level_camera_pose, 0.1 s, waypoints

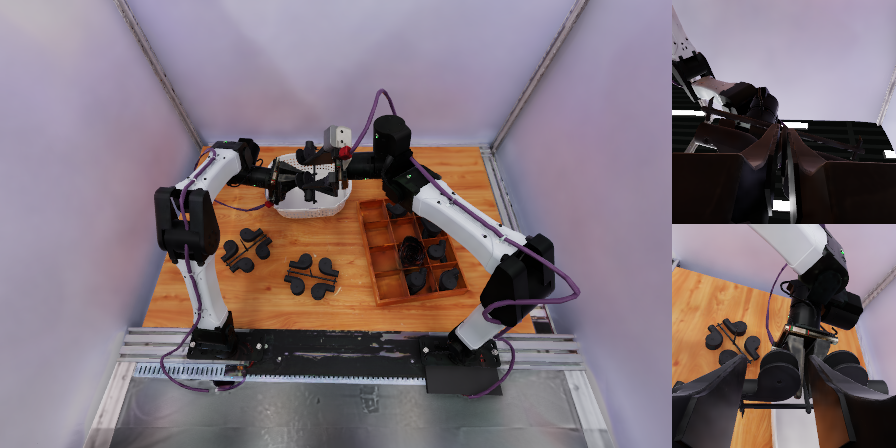R -71 505 428, -100 8 3, 0 -35 94, 50. L -92 595 491, 98 18 -10, 12 -9 99, 4. Camera 853, -2 86 51, 100 2 0
R482626357400508503500465594050 L477649373598518490512491599004

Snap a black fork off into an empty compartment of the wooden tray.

R481632359400509504501466594050 L477649373598519491511491599000
